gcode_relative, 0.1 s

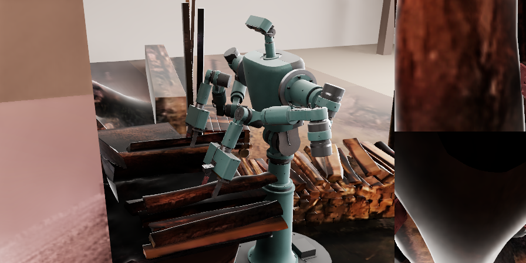R 398 40 147, 34 13 -93, 5 99 15, 74. L 443 375 102, 41 3 -91, 7 -100 1, 77. Camera 961 1676 823, -32 -88 -34, -94 34 0

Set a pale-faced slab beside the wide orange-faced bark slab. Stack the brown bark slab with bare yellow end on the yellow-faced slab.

T1 G91 G1 X-6.3 Y10.5 Z2.2 A0.1 B-0.1 C1.3 S32.8
T2 G91 G1 X1.6 Y8.0 Z-0.3 A0.0 B0.1 C1.0 S35.8
